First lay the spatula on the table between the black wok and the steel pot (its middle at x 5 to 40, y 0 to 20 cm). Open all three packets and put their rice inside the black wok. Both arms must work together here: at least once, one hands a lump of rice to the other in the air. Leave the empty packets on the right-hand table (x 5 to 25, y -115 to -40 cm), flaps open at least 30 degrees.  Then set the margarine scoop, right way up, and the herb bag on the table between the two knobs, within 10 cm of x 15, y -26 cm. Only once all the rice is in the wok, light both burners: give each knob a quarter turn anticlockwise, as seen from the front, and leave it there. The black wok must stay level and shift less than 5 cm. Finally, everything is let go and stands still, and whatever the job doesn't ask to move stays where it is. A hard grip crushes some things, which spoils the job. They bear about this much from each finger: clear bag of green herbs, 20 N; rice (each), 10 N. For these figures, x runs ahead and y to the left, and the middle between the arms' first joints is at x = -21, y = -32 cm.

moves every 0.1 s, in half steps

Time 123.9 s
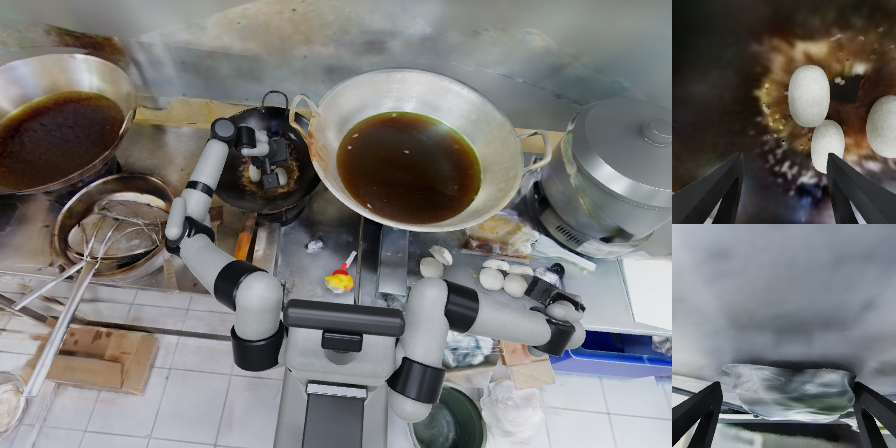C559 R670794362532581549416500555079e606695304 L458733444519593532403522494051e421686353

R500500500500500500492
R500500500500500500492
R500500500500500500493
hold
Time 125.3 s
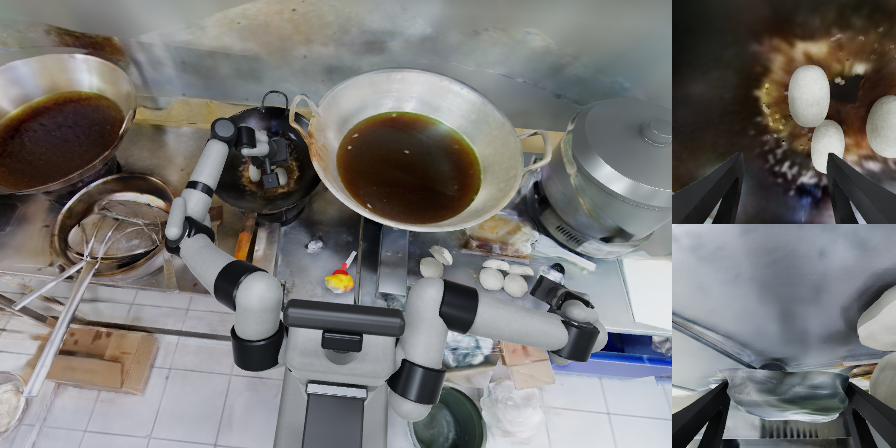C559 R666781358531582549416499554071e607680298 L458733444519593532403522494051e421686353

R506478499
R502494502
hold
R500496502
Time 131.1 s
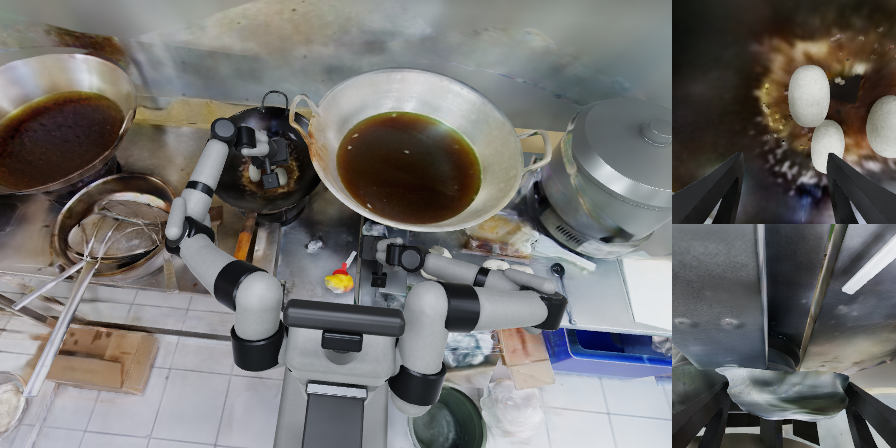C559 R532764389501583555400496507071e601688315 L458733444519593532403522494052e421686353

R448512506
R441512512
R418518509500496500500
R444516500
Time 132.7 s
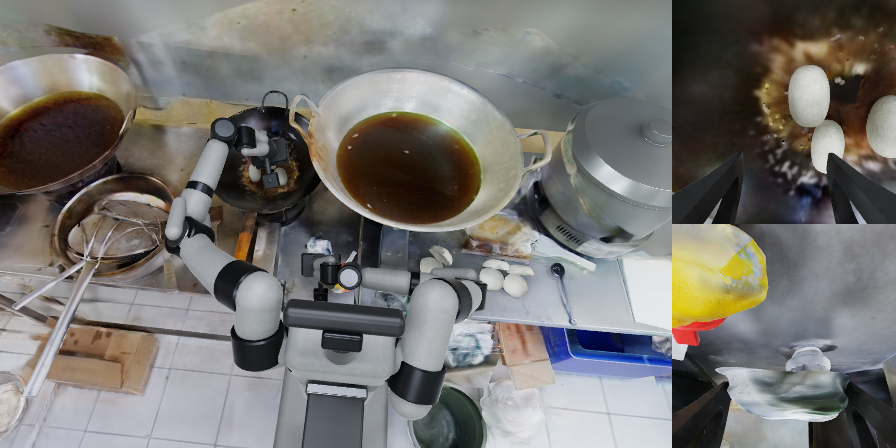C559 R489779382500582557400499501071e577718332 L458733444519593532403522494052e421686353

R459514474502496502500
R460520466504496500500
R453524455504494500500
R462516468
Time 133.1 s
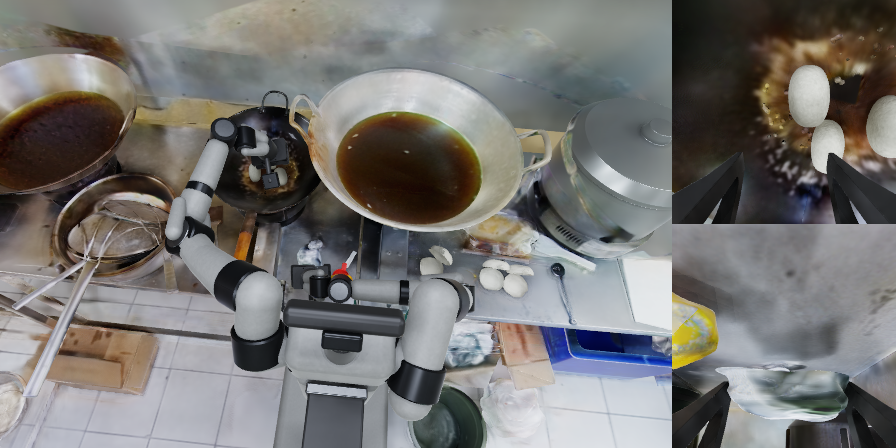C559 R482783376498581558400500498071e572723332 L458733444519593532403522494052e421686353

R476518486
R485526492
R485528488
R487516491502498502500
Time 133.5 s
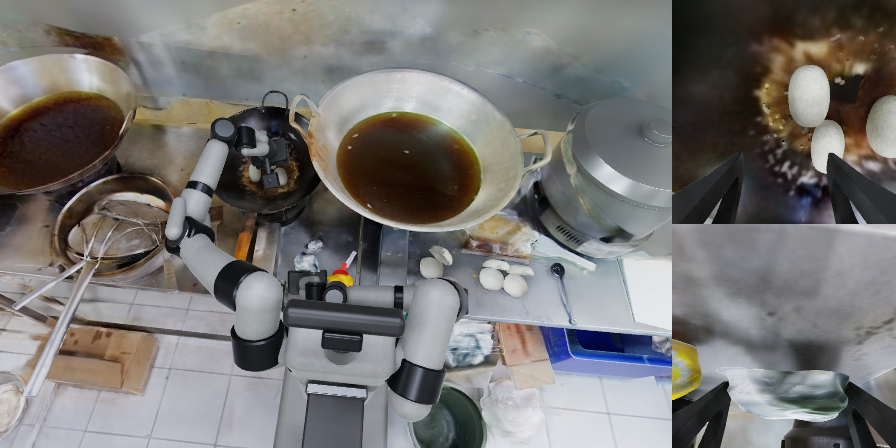C559 R480787374500581559400501498071e570726331 L458733444519593532403522494052e421686353

R490510499
R494514499
R494518497
R492514497
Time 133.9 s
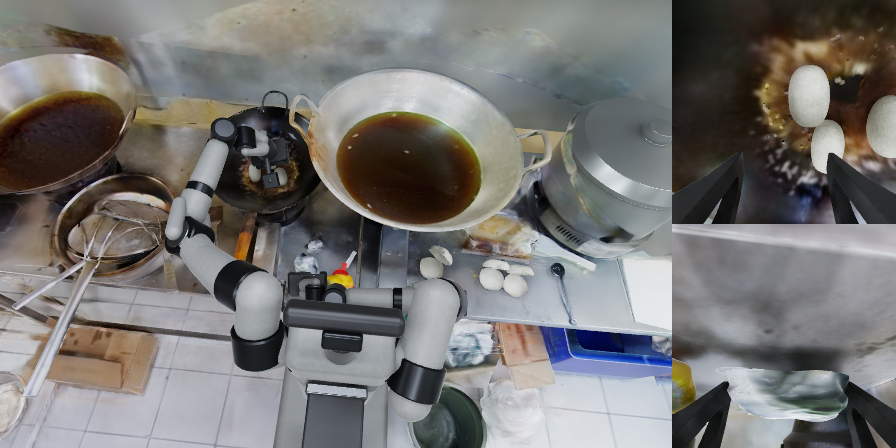C559 R480790374499581559400501498071e569727330 L458733444519593532403522494052e421686353

R492514499
R492514499
R494510499
R492504499500498502518
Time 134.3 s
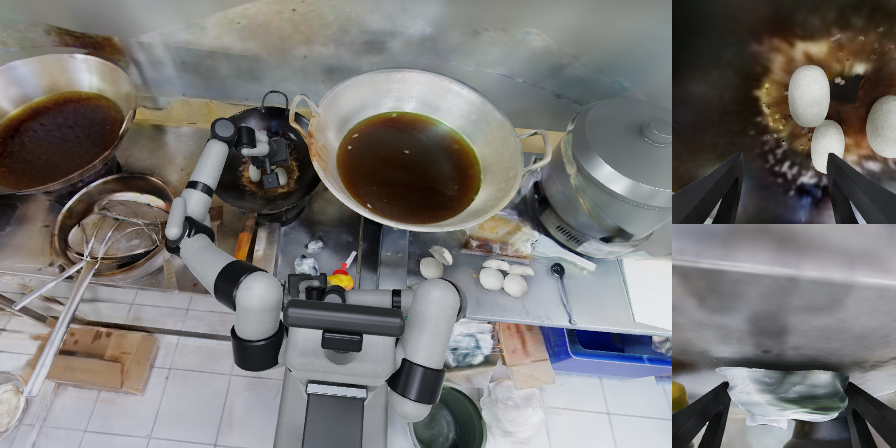C559 R480792374499581559400500498074e568728330 L458733444519593532403522494052e421686353

R492500499500498502518
R494500499500498502511
R494500499
R496500498
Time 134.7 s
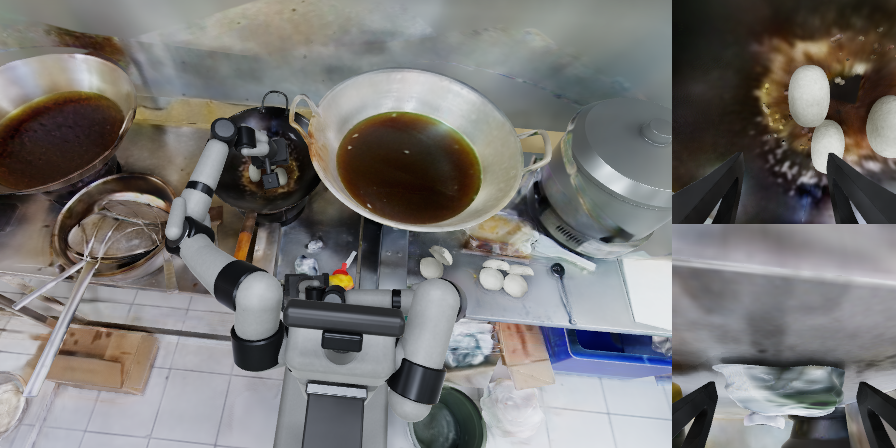C559 R479792374498581559400500498088e568728330 L458733444519593532403522494052e421686353

hold
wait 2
R498474486 L502486484497506506500
R499450470500498502500 L502472466491514513500
R500448466 L503464470493514513500
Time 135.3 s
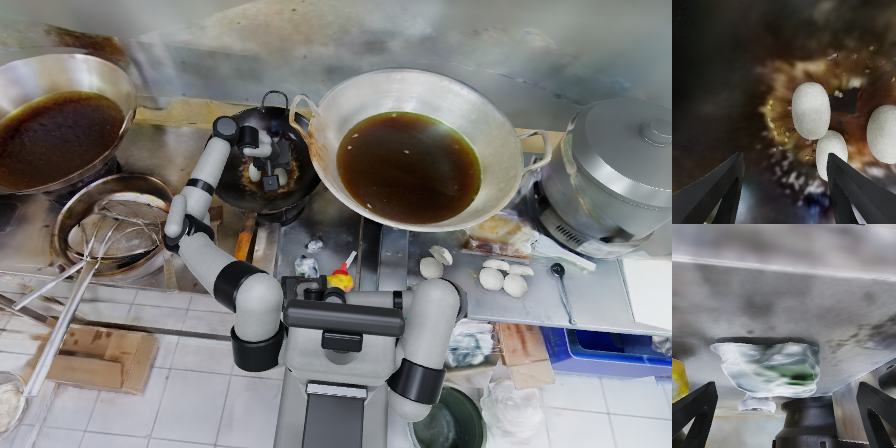C559 R477787370495581559400497496088e569728329 L460732440517595527402518498052e421684353

R520464464497496512495 L500454466496514517495
R533470454494492523495 L496460448488518521495
R532482462496494517492 L495466458492514517500
R541494469494498515492 L500468462496510515500
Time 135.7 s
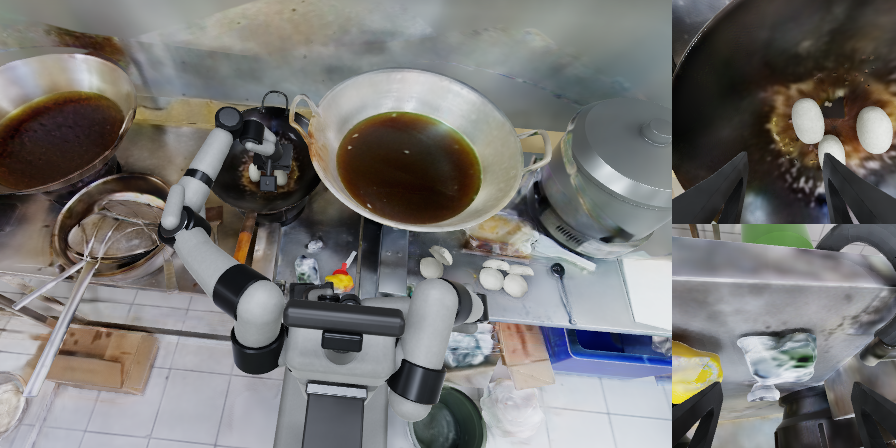C559 R481781361482581555402484492078e581722324 L460725430508598519401506510046e422673351

R542496463492496523492 L498486440490512521500
R548500461492496519492 L500490444490512519500
R557508468492498515492 L500490448494510517500
R559506467490500519492 L498504440494508517500
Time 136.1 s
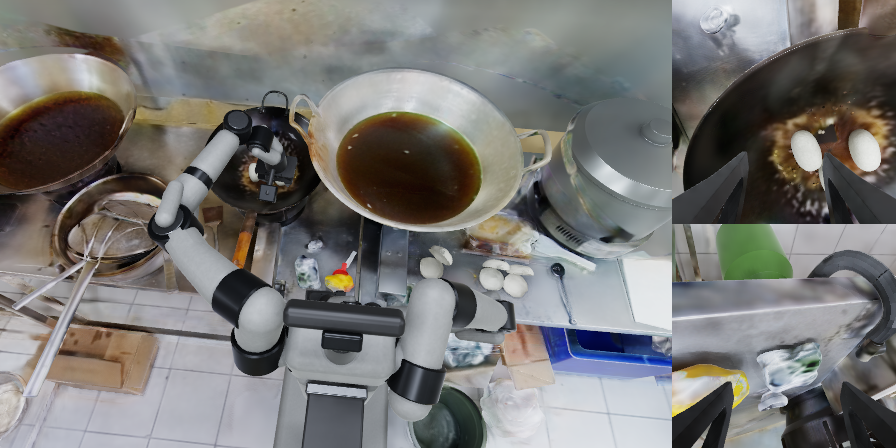C559 R488781354469580550405469490067e590715317 L461725419498599512402496517046e421667348

R567512465488500519492 L501514432492508519500
R548510477491502509492 L496506460495504513500
R550508482491504509492 L496508464499502510500
R554504478490502517493 L497520452497502512500
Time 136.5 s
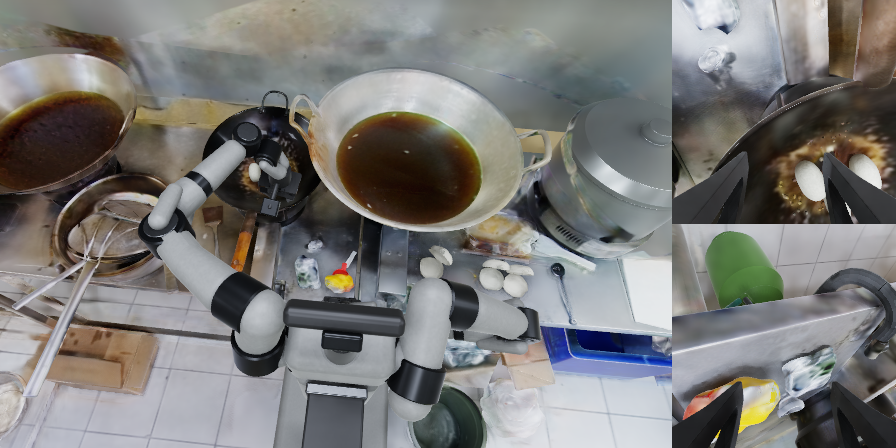C559 R496782348458579545410458491055e598707310 L462728409489599508403488522046e418664344

R580516473488504515500 L497532436494506517500
R557514484493504507500 L496518462497502510500
R557512490492506505500 L496516466501500508500
R561506489493506513500 L493528456501500512500
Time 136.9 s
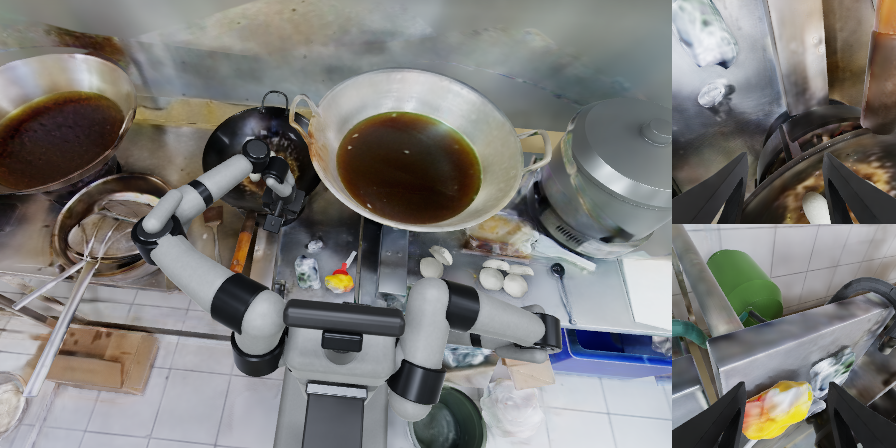C559 R508784343450577540415447495051e603697303 L462735397481598505405480525046e416663341

R584510491491508511500 L494540440498504514500e494488481
R562510497494506505500 L494524464499500510500e501486488
R559502506498506504500 L495520470503500510500
R563496505497506510500 L496526462505500510500
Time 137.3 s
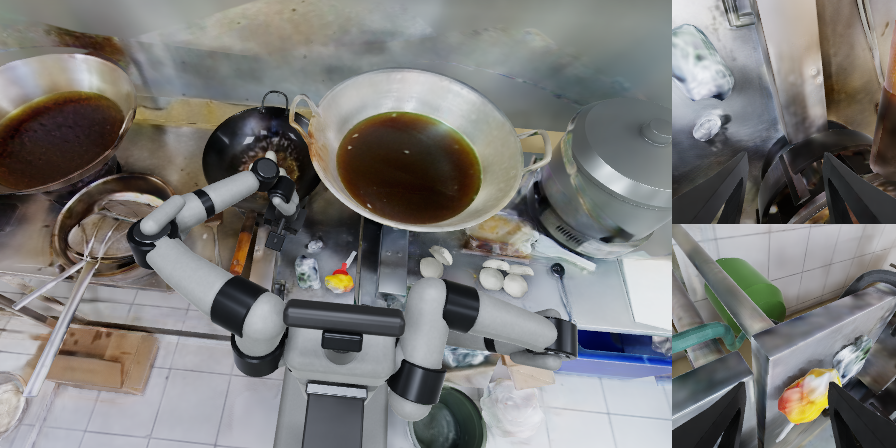C559 R520785341445574539420440500051e605689298 L461742388473596505408472526046e415661338

R585500505497508510500 L494546442499502512500
R561502505498506504500 L490530465501500508500
R555496510498504504500 L490530467503500510500
R560486518501504508500 L488540459505498512500
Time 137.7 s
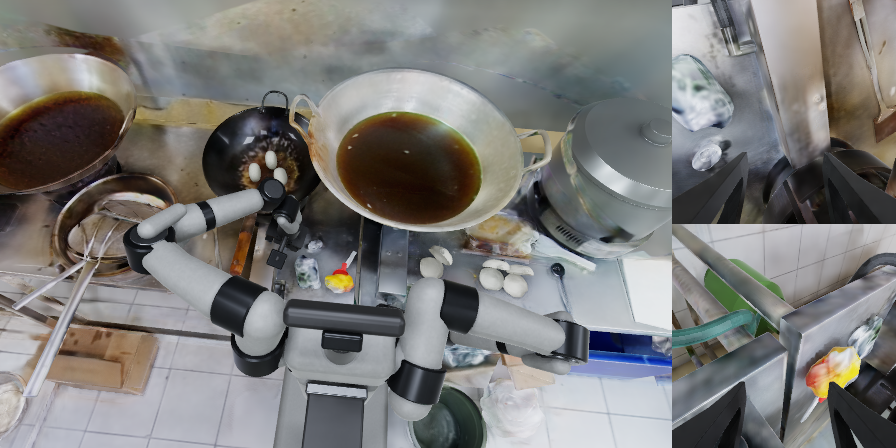C559 R531784342441570540424435503051e606683295 L461749380466594507410466526046e413662336

R585486525503508506500 L488552443503500514500
R558492512500506502500 L490532465503500508500
R546490513502504504500 L490530467505500508500
R546484519505504508500 L486540461509498511500e499500492
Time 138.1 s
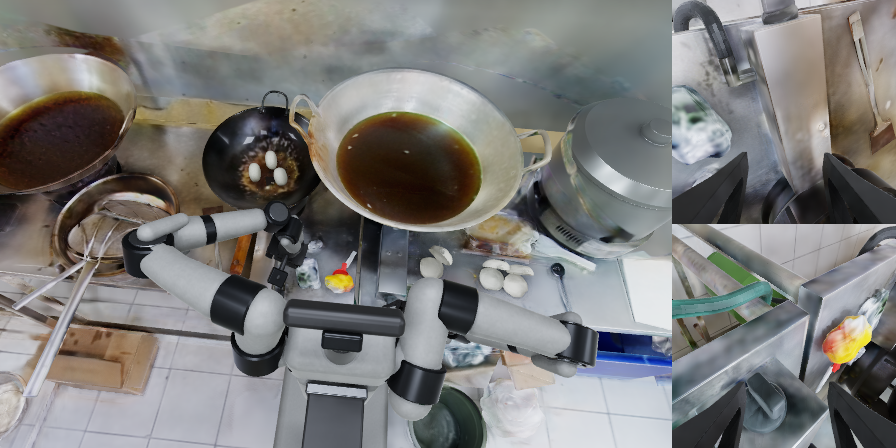C559 R540782344439568542427432504051e606679293 L459755374461592510412460525046e412664335

R563482525504508504500 L485554439507500513500e500506496
R544488515 L493526471507502507500
R519494510 L496522478511502507500
R507498505 L484538464515500512500
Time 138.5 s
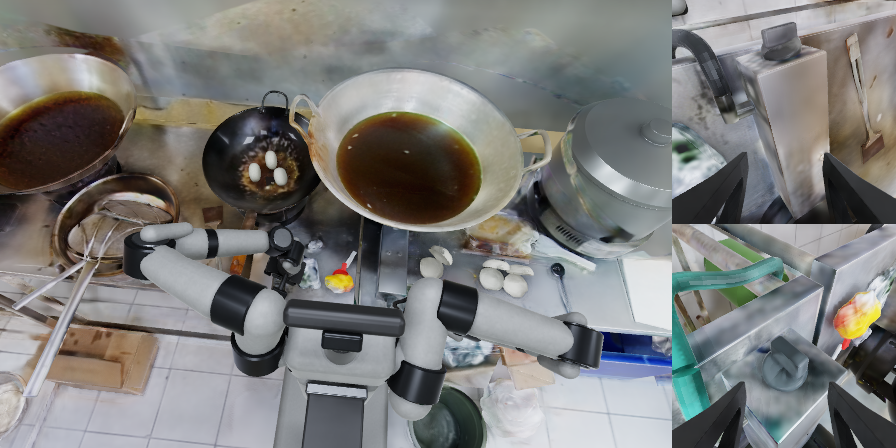C559 R548780346440566545428431505051e606676292 L456763366454588516415452522046e411665334

R505496506 L481552440513500513500
R505496506 L490532465509500507500
R505498506 L487524473513500509500e513500511
R503498506 L483526474519500512500e518502514
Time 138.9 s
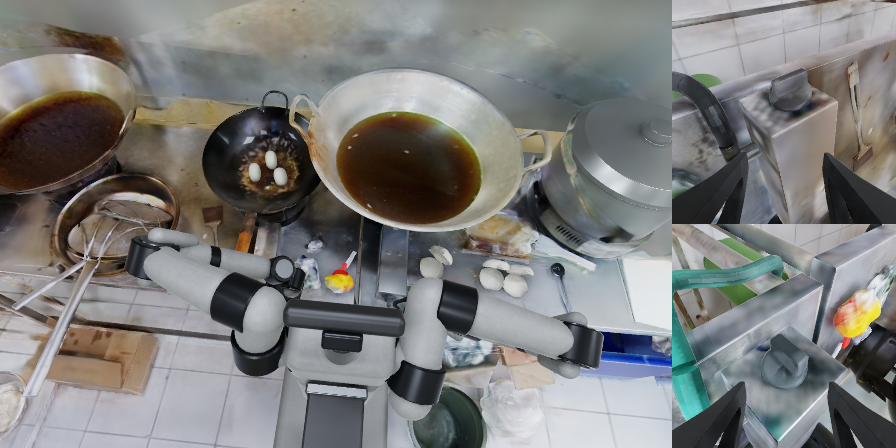C559 R549780347440566545428431505051e606676292 L452772354447581524420443517046e412670334

R502498504 L483526472517502512500
L491518487517502506500
L490518481511502505500
L488516479507500507500
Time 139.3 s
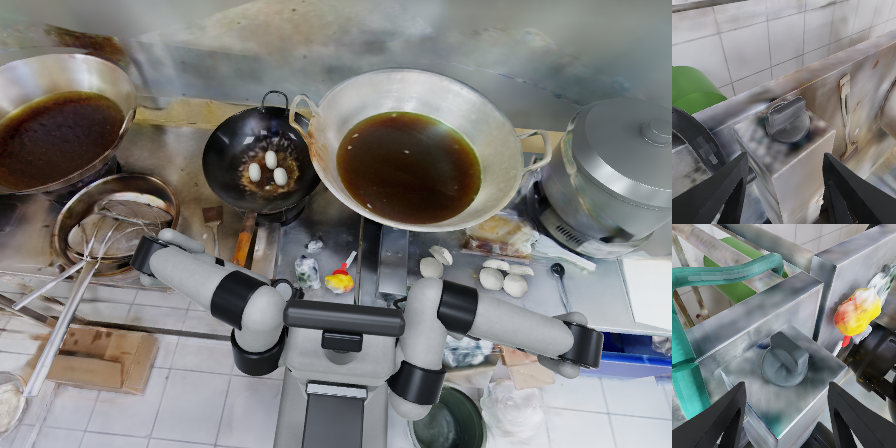C559 R549780347440566545428431505051e606676292 L450776351444576532423438512046e413672336

L493510489509500505500
L493510489506500503500
L491510489507500505500
L491510491507500505500
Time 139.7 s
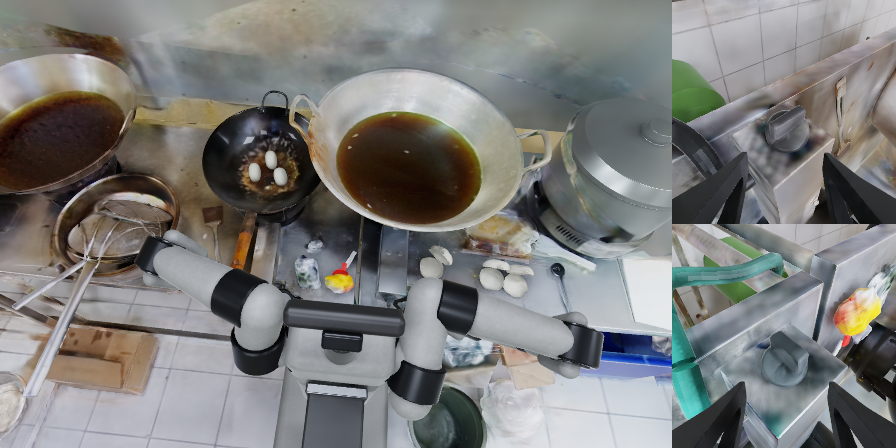C559 R549780347440566545428431505051e606676292 L449778349441572536425435508046e413676337

L493512489504500504500
L493508491504500504500
L493504495
L496502498
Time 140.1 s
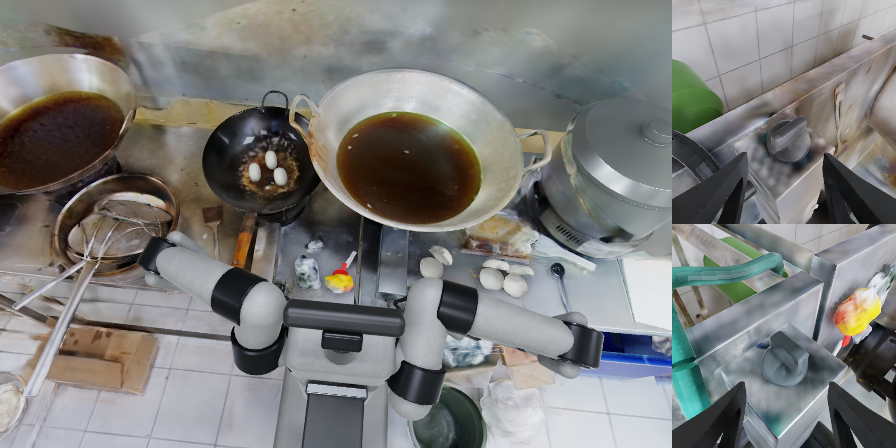C559 R549780347440566545428431505051e606676292 L448779347440571538425434507046e414678338

L496502500
hold
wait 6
R491512509501500510500 L489512507501500508500
R482524516502500518500 L477522513502500516500
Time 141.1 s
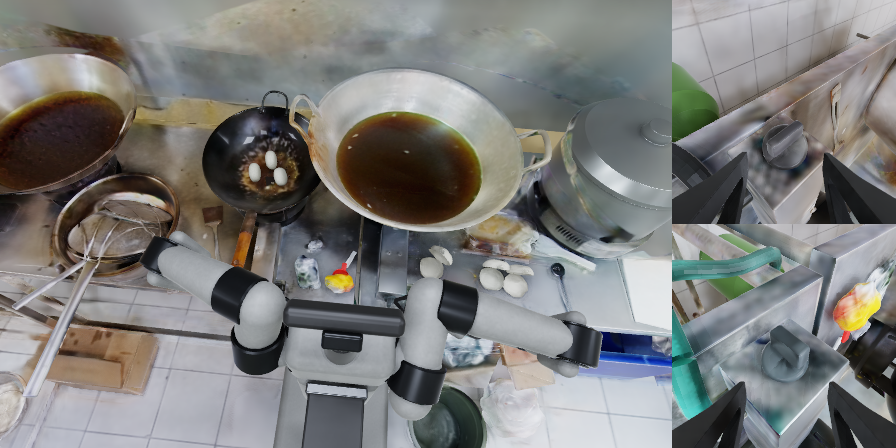C559 R549781349438563546430428504051e606678293 L446781348437568539429430506046e414679339

R472532517500498516500 L475528513500500514500
R465532510499498512500 L479526514499500510500
R469526515501500508500 L477524513
R471524513 L479522514
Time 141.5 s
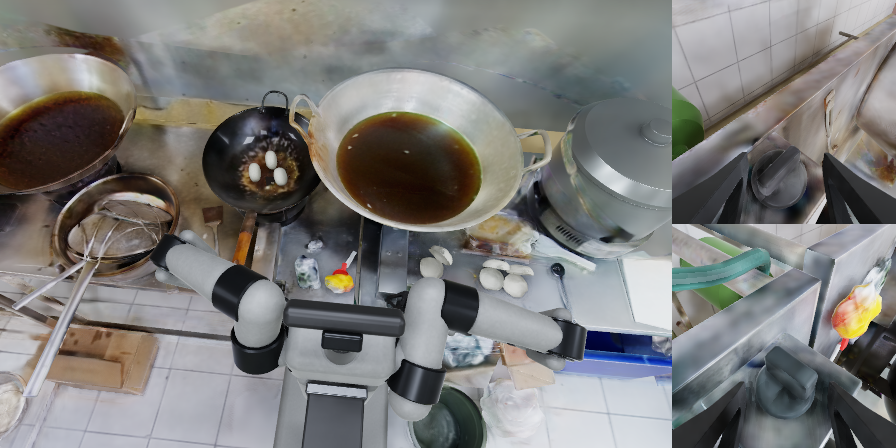C559 R544785352433559546435424504051e606686297 L441785351432562539434425505046e417683342

R481516508498500502494 L491514511500500498494
R492508503500500500494e503514494 L498506504500500498494
R500504502500502498488e503508492 L504502498498500498488
R500502498502502498491 L504502500498500498488
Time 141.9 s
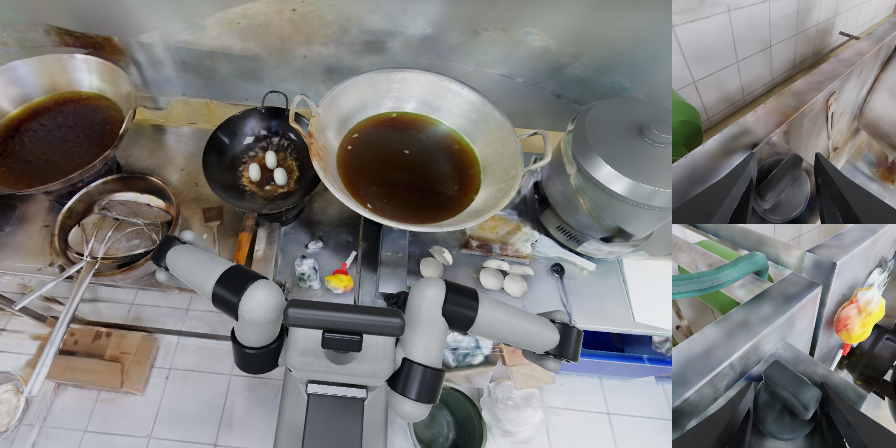C559 R542787353433558545437423505041e606689298 L440787352432562539434425505036e417683342

R500502498502500500495 L504500500500500498488
R498500498 L502500500500500500488
L498498500500500500488
R500502498500500498506 L498498502500500500490e493502493
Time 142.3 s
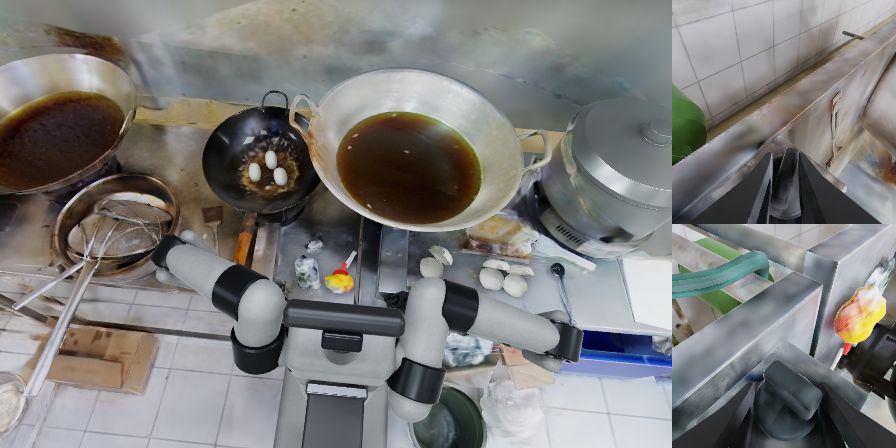C559 R542788353433558546436423505040e606689298 L440787352433564539433426506014e417683342

L498498502500500500495
hold
hold
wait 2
R500500500499500490500 L500500500499500488500
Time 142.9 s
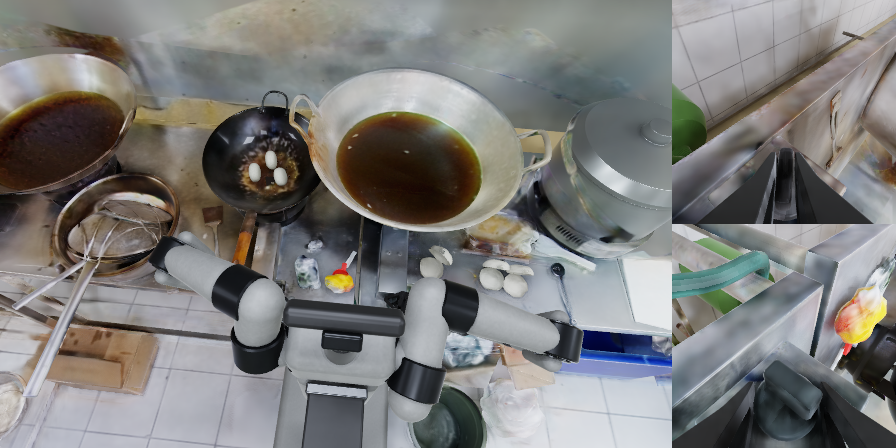C559 R542788353434560546435424505040e606689297 L440787352434564539432427506011e415682340

R500500500498500478500 L500502500497500476500
R504502502499500468500 L500500502499500468500
R504502502498500466500 L502500504498500466500e458466442
R504502502498500466500 L502500502498500464500e457470434
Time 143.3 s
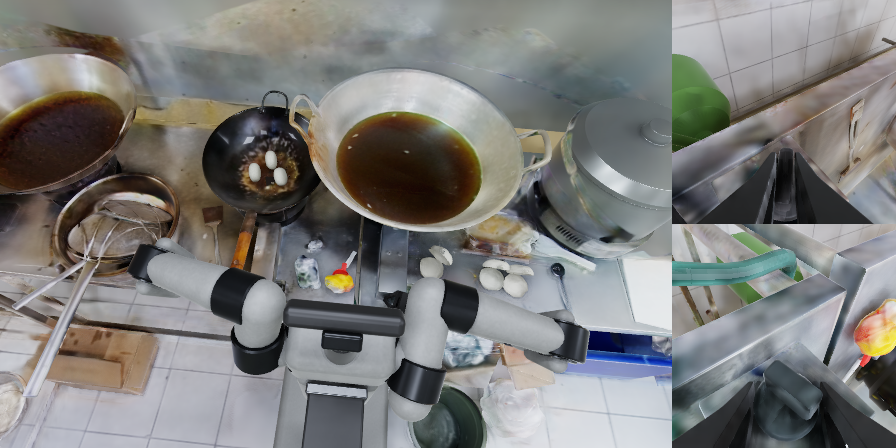C559 R542788353446571545422437506040e606685296 L440788352447576538420441507011e410677333

R504502502496500466500 L500500498498498464500
R504502502496500466500 L500502496496498464500
R504502502496500464500 L502500502496500464500
R504500502498500464500 L502498500498500464500e478478444
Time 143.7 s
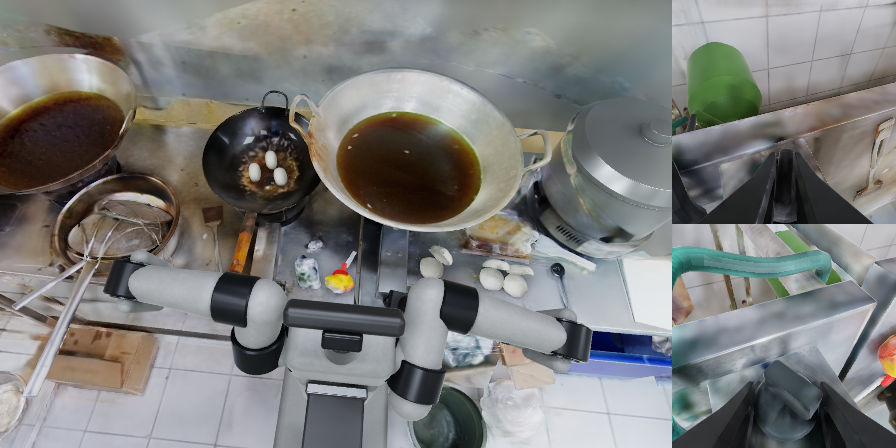C559 R543788353468584544408462507040e606682296 L441788352471589536406466507011e404670322

R504500502498500466500 L504498500498500464500e480484446
R504502502496500466500 L499502494496498466500
R504500502496500466500 L501504492496500466500
R504500502496500466500 L505502493496502464500
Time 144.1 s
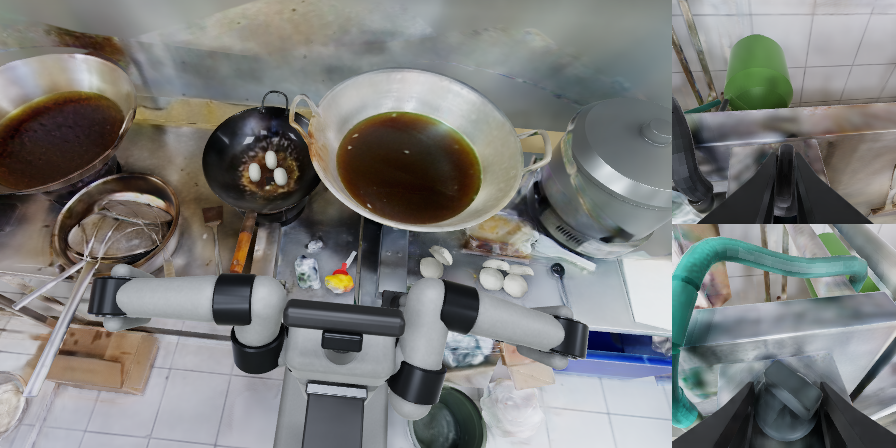C559 R543788353490590542401485508040e605684298 L442788352494594535401490508011e402666313

R504500502496498466500 L505502493496500462500
R504500504498498464500 L506502495496500464500
R504500504498500464500 L508502495495500468500
R504500504498500466500 L507504493496500480519
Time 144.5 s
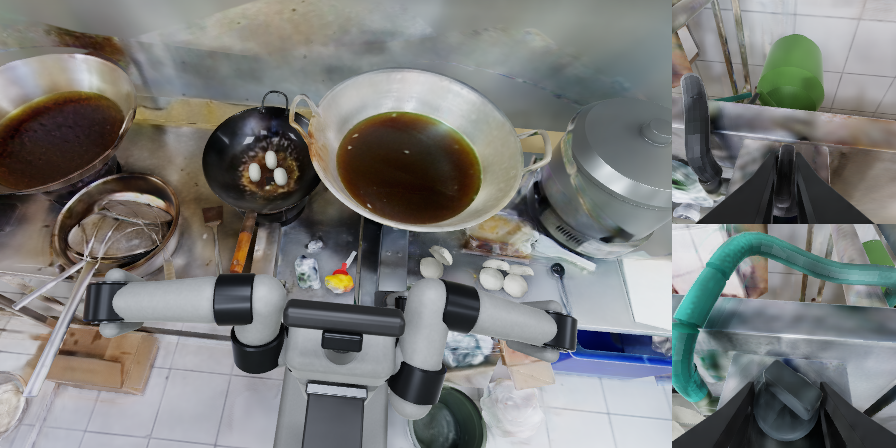C559 R544788353512591540401510508040e604689303 L442788352514593533401512508016e401664310

R504500502496498466500 L506504495497500492518
R502500502496498466500 L500476484500500496532
R502498504498498466500 L495448472500500498524
R502498504498498478500e486510534 L498456480500500498513
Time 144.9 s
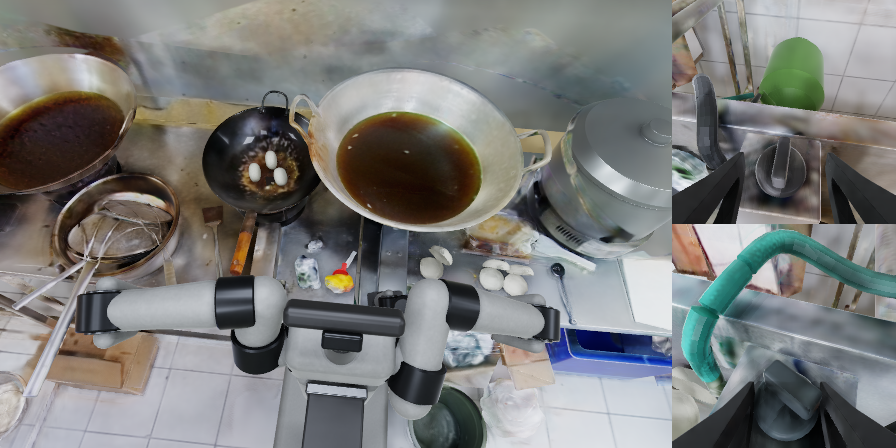C559 R544788353532586539405532507040e602695309 L441783349515594532401513506051e402660304

R502500502498500480500e484508536 L496454484
R504498504499500472500 L495442476
R502498504500500478500 L496452482
R502500502498498482500 L500480498
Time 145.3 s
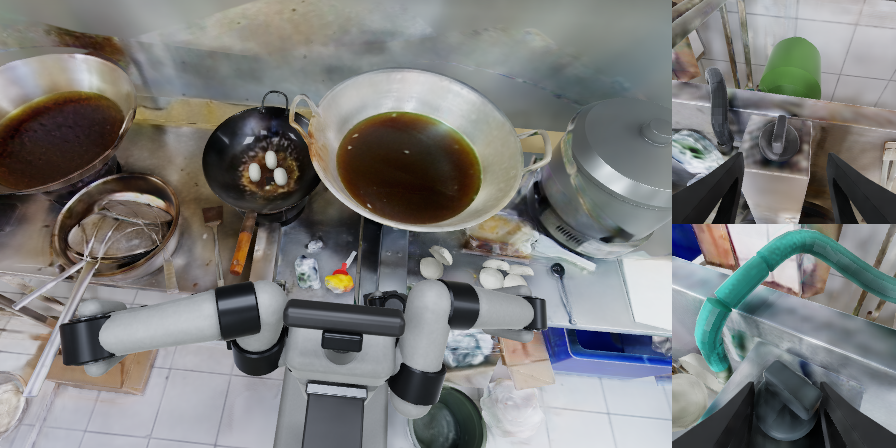C559 R544788353544581538411544507040e599698314 L439775345514594532401513506052e403655293

R502502500496500480500 L506496501
R502500500496500480500e478506537 L510498499
R502500500496498482500e478496539 L510498499
R502498504500498484500 L510498499
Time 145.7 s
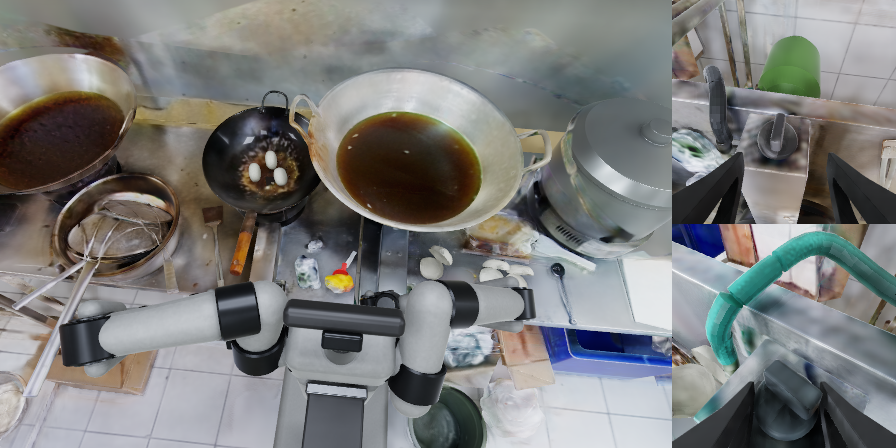C559 R545788353554575537417556507040e594699322 L438774346514593533401513506052e404655292

R502498504500498484500 L510498499
R501498506498500484500 L506498499
R501496508498500482500e426450578
R499498506499498488514
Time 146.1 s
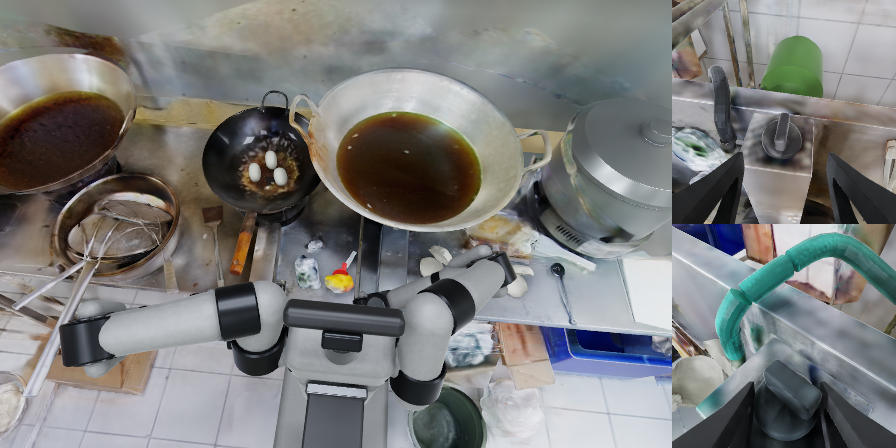C559 R544788353561570536423564507042e583690335 L439774345515593533401514506052e404655292

R499498506500498496512
R489484489500500502507
R480470478e474464521
R480474482
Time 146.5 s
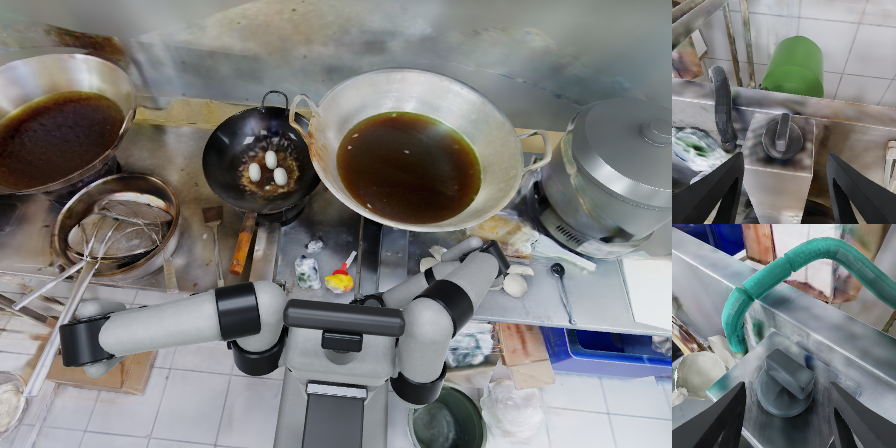C559 R541784351560571537422563507051e579686338 L439774345516593533401514507052e404655292

R485476490501498508500
R492476485500500514500
R498478482498500514500
R501482494501500510500
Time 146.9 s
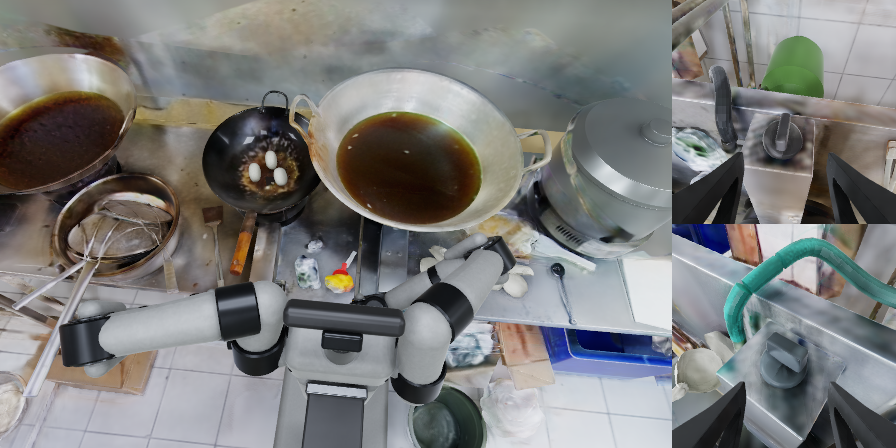C559 R538780348554575537418557506051e580681338 L439774345516593532401514507052e404655292

R501486494501500508500
R501490492499500508500
R501490492501502508500
R501490494501502506500
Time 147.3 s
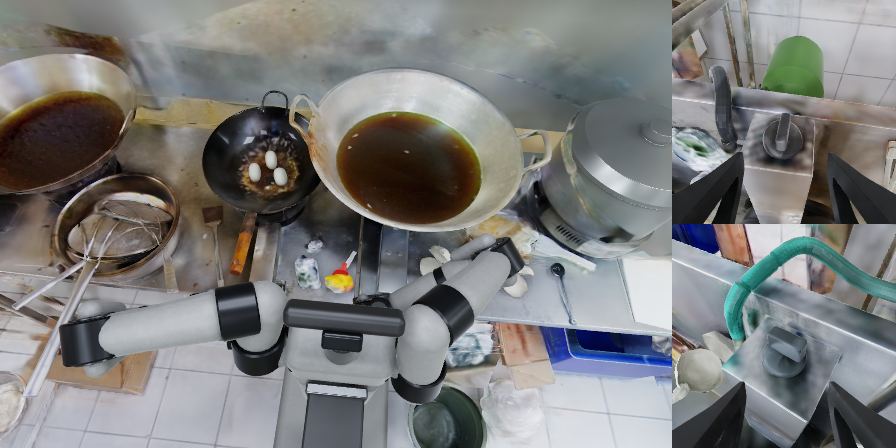C559 R537777347549578538414550507051e582678335 L439774345516593532401514507052e404655292

R499492492499500506500
R502492496
R506496495
R506500497
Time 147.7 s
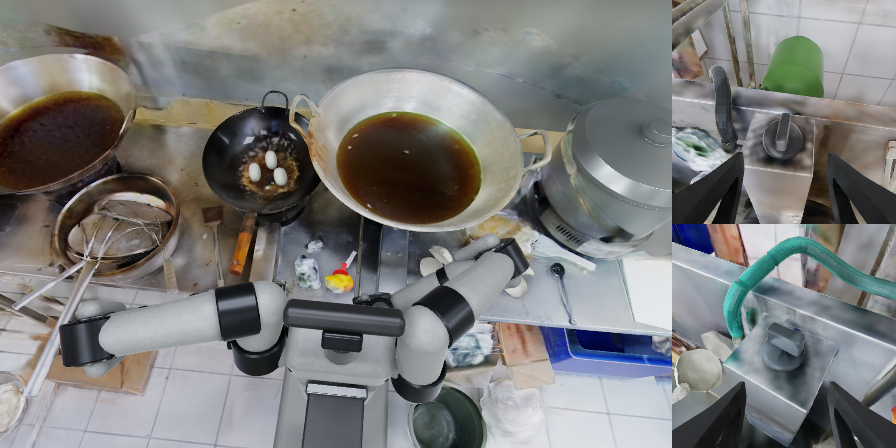C559 R536776346547580538413548507051e583676334 L439774345516593532401514507052e404655292

R506502497
R506502497
R506502497
R506502497
R504502500
R504502500
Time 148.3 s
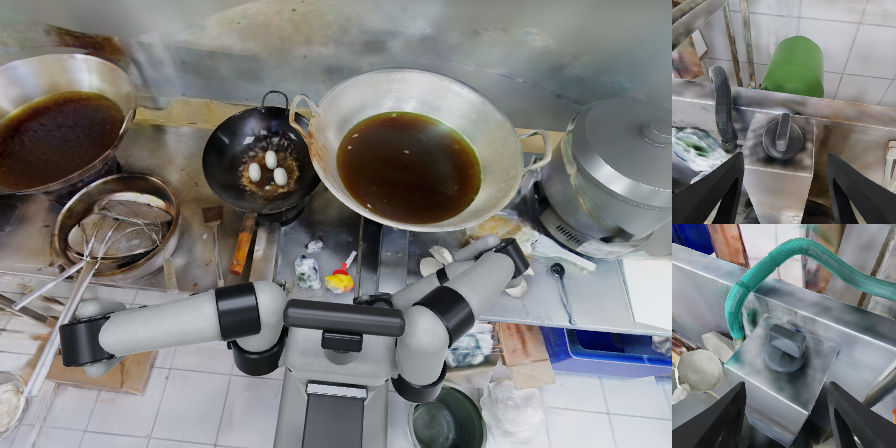C559 R537776346547580538413548507051e583676334 L439774345516593532401514507052e404655292

hold
hold
hold
hold
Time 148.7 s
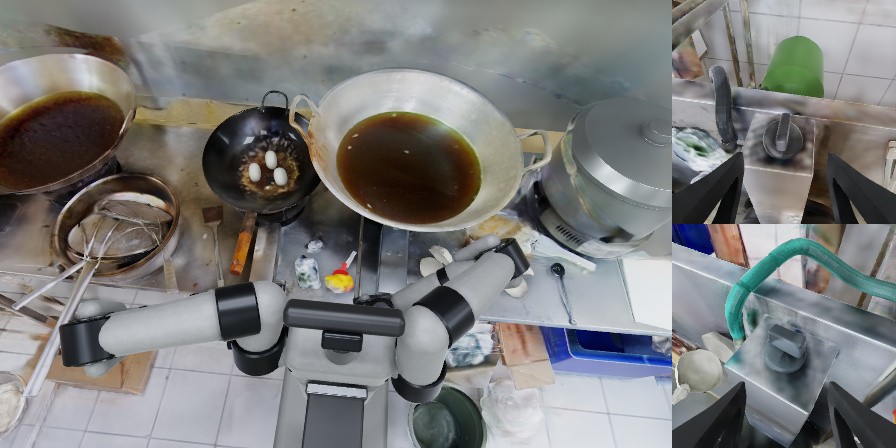C559 R537776346547580538413548507051e583676334 L439774345516593532401514507052e404655292

hold
hold
hold
hold
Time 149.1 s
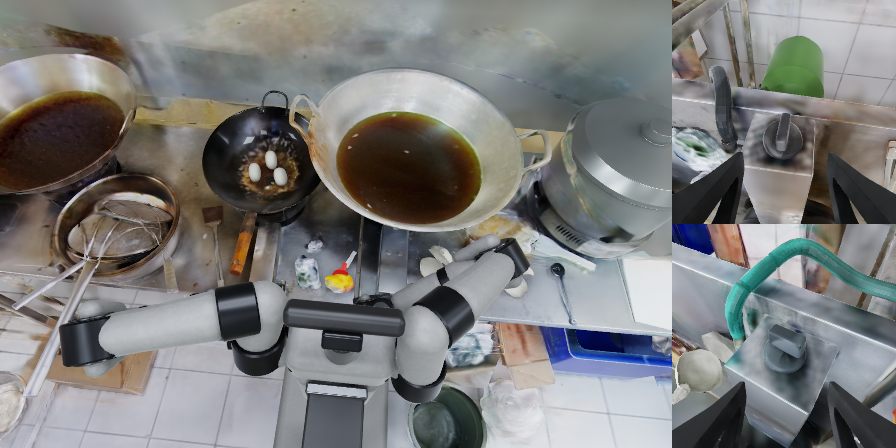C559 R537776346547580538413548507051e583676334 L439774345516593532401514507052e404655292

hold
hold
hold
